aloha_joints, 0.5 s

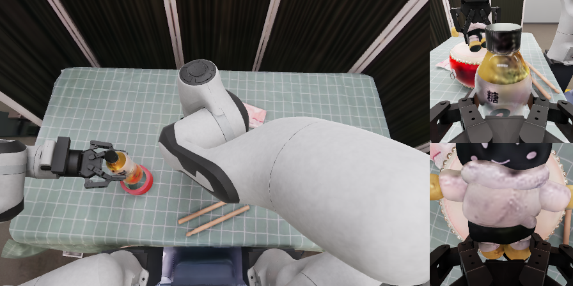R joints 33 -5 -3 -144 -1 138 56, 396 -22 171, 0 -1 -100, -94 -33 0, 63. L joints 23 -2 10 -155 -54 97 112, 310 220 181, 5 -93 -37, -100 -6 1, 61. Camera 116 -46 848, 37 -1 -93, -1 -100 1
[0.406, -0.034, 0.181, -2.712, -0.939, 1.689, 1.948, 0.72, 0.582, -0.091, -0.059, -2.510, -0.010, 2.414, 0.978, 0.74]

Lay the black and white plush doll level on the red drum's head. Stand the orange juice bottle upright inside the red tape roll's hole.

[0.417, -0.030, 0.193, -2.720, -0.924, 1.681, 1.967, 0.25, 0.586, -0.070, -0.054, -2.514, -0.005, 2.443, 0.986, 0.27]
